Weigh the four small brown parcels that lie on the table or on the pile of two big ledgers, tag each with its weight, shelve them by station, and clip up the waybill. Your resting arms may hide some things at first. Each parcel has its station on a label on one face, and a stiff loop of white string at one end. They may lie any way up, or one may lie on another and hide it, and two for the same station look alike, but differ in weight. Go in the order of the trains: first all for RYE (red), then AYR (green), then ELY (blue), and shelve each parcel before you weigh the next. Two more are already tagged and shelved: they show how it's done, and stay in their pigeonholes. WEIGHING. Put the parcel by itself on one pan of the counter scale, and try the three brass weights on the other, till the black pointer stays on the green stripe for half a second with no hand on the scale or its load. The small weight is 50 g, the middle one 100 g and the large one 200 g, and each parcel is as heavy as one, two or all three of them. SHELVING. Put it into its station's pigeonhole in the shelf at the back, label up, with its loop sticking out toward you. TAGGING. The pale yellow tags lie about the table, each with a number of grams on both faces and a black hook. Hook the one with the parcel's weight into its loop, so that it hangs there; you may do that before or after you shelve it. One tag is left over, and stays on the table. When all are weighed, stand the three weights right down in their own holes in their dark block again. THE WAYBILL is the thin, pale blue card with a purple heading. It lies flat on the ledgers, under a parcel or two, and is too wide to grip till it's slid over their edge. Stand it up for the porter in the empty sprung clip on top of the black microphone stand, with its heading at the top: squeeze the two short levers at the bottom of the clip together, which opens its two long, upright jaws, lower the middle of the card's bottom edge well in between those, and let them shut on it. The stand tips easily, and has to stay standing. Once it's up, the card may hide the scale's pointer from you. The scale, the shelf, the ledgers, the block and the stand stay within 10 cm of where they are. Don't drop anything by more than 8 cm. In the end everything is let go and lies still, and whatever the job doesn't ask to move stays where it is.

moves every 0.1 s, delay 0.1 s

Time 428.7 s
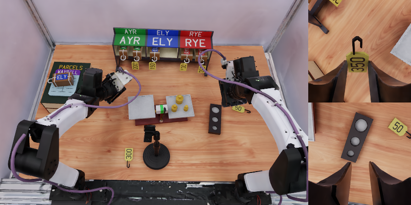C560 R568701367490587548598500520029 L459712393547553570565533431031

L478475580529458459490
L478478581528457460490
L483481580525461465490
L489478579524465469490
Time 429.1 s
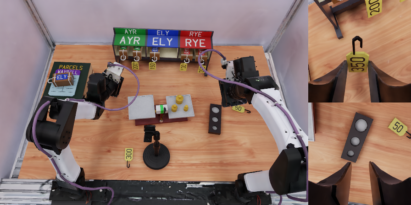C560 R568701367490587548598500520029 L456722409531534589591515462031

L496466571523475477490
L499462559521483484490
L495461540517488489490
L492463529515490492490
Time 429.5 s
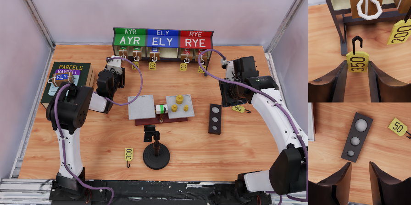C560 R568701367490587548598500520029 L458726424518523595598502481031

L492467521513492494490
L492468519513493495490
L492469519513493495490
L492469519513493496490
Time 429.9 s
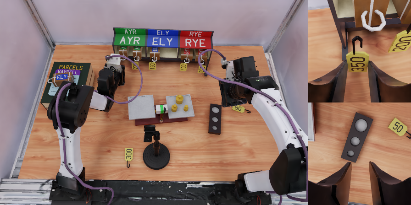C560 R568701367490587548598500520029 L457725426517521596599500483031

L493471517511494496490
L494478511509496497490
L496486506506497498490
L497494502503499499490
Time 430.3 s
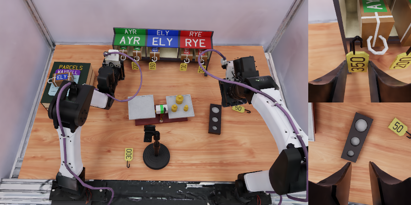C560 R568701367490587548598500520029 L456718430512512598599498488031

hold
hold
L501503499
L501503499
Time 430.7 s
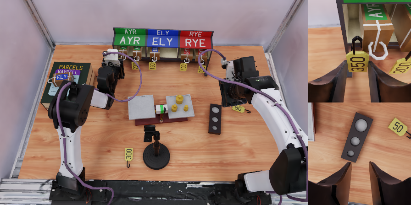C560 R568701367490587548598500520029 L456716431511510599599498489031

L501503499
L501503499
L500503499
L500503499
L500503499
L500502499
L500501499
L500499499
L503499499
L506500498499501501490
L509499498499502501490
L509498498
L512498497499503500490
L514497497500503500490
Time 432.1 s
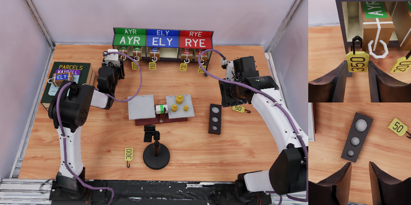C560 R568701367490587548598500520029 L456717430512510599599498488031

L512497497
L509496498
L507496499
L506497499
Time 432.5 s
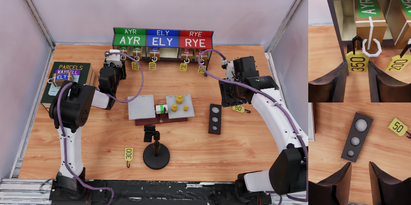C560 R568701367490587548598500520029 L458717430513511599599498487031

L506499499
L506501499501501500490
L506506498
L506512498
L506511497
L506511496
L506508496
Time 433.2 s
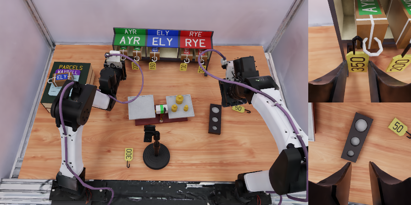C560 R568701367490587548598500520029 L458719430513509599599498488031

L505502496
L505502496
L505502497
L505502497
L504502497
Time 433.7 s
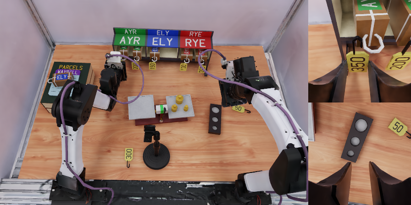C560 R568701367490587548598500520029 L459720430513510599599498487031

L502503497
L500503498
L500502499
hold
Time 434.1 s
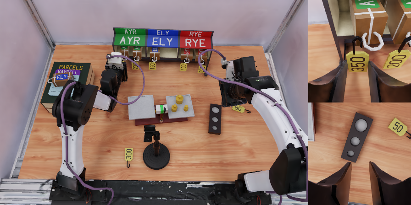C560 R568701367490587548598500520029 L460720429514509599599498487031

hold
L497498499498496501490
L494496499498491501490
L497491499498490501490
L499485499499491501490
L499484501500493500490
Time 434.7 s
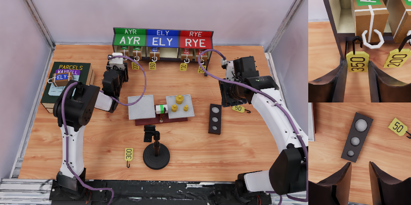C560 R568701367490587548598500520029 L460721429509511599600499491031

L496480503502494499490
L493477505503495499490
L492477506503495499490
L492477506503496499490
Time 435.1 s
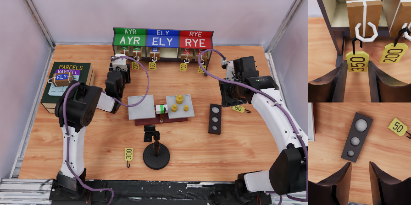C560 R568701367490587548598500520029 L462722427508513599600500492031

L493477506503496498490
L494477506504497498490
L495480506504497498490
L498484505504499498490
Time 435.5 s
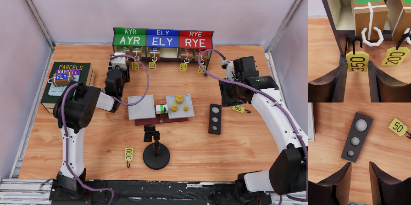C560 R568701367490587548598500520029 L461720428505513599600500495031

L499493503
hold
L499504500
L499504500
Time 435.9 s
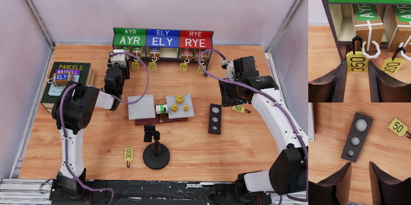C560 R568701367490587548598500520029 L461715429505510599600499495031

L499504500
L499504500
L499504500
L499504500
L499504500
L499504499
L499504499
L500504499
L500505499
L500505499
L498506499499496500490
L496507500499493500490
L497507500498494500490
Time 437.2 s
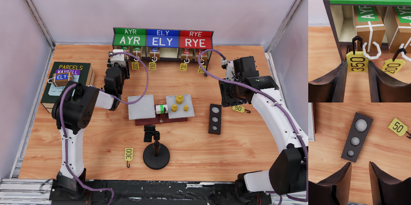C560 R568701367490587548598500520029 L460715429504509599600498496031

L498505500499495500490
hold
L503500500
L504500500
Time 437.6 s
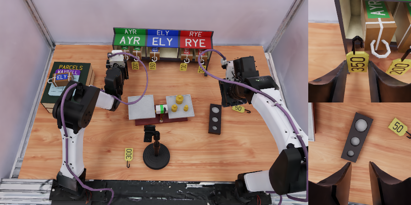C560 R568701367490587548598500520029 L458717429499510599600499501031

L505501500
L505501500
L505500501
L504499501
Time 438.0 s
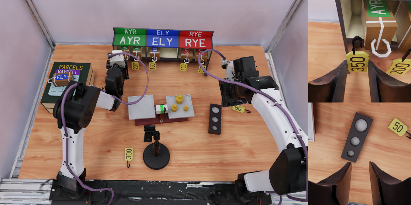C560 R568701367490587548598500520029 L458717429498510599600499502031

L502499501
hold
L500502499
L500502499
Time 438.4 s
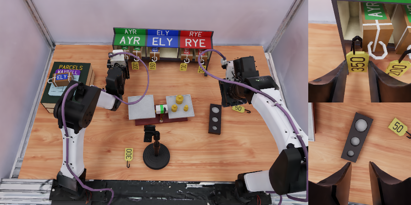C560 R568701367490587548598500520029 L459716429498510600600498502031

L500502499
L500502499
L500502499
hold
L500502499
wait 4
L500499500
L500497500
L500497500
L500497500
